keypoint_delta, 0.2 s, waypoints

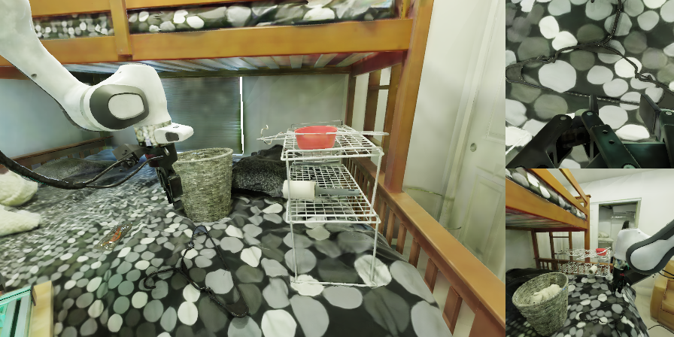R -215 285 616, 12 99 5, -57 3 82, 45. Camera 511, 0 30 95, 100 1 0

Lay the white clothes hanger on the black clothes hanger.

R534423519499501510499499499
